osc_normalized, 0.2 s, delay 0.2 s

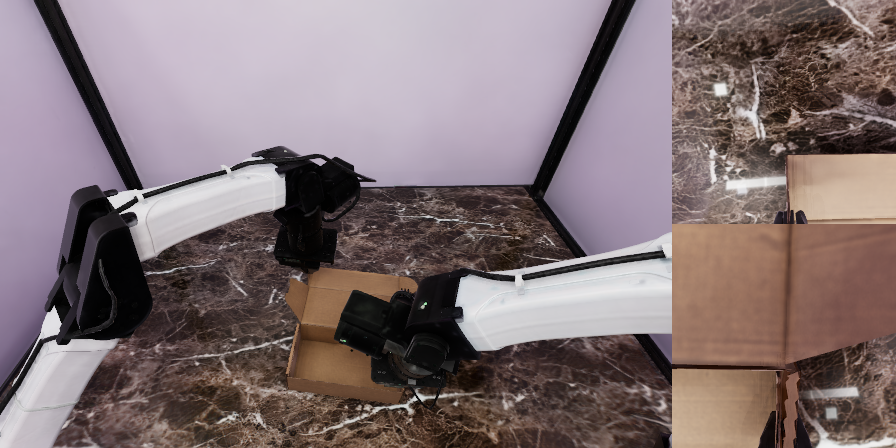R 192 -98 34, 37 -2 -93, -10 -99 -1, 8. L 362 57 85, 22 2 -98, -12 -99 -4, 1. Camera -87 1 580, 76 0 -65, 0 -100 -1

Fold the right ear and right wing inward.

[0.001, 0.003, -0.003, 0.000, 0.000, 0.000, 0.93, 0.005, -0.002, 0.004, 0.009, 0.001, 0.004, 1.00]
